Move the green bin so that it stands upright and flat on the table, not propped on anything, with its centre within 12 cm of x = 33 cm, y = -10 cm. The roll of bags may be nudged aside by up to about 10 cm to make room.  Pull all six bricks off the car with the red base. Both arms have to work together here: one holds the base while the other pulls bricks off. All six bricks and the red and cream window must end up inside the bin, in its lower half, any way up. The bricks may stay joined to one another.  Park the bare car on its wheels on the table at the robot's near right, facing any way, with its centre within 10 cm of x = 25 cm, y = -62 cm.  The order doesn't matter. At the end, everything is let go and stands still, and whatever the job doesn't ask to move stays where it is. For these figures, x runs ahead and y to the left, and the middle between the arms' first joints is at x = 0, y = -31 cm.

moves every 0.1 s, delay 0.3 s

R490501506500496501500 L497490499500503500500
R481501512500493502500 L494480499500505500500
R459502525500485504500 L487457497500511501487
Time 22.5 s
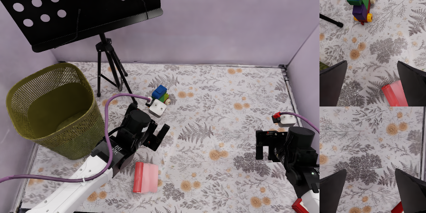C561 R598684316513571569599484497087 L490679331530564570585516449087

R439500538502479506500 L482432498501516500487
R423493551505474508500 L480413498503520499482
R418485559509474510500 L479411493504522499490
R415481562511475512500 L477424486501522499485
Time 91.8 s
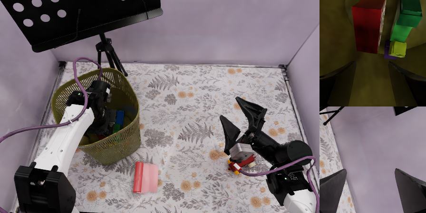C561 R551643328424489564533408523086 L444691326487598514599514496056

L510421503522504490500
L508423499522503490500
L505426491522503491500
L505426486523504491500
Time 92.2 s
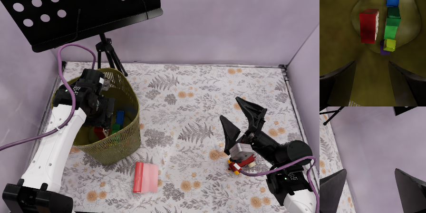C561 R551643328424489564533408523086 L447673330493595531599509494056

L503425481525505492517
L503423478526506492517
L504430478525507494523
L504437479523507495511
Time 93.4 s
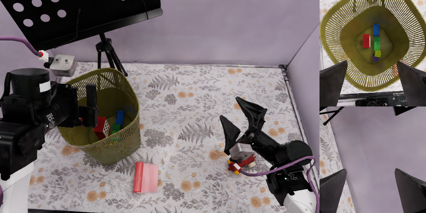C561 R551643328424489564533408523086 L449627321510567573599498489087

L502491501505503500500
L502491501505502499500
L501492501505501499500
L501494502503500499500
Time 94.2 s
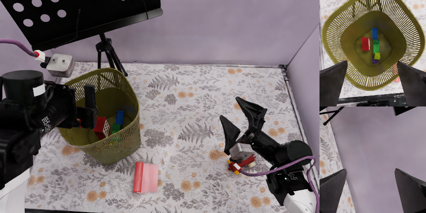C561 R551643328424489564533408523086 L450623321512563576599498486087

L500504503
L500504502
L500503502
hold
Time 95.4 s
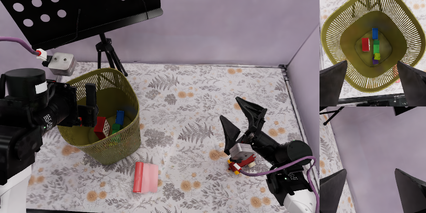C561 R551643328424489564533408523086 L450624322512564576599498486087

hold
hold
hold
hold
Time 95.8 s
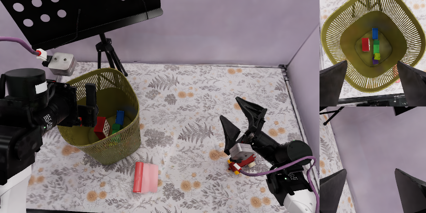C561 R551643328424489564533408523086 L450624322512564576599498486087

hold
hold
hold
hold
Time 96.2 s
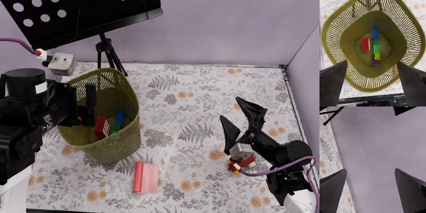C561 R551643328424489564533408523086 L450624322512564576599498486087

done
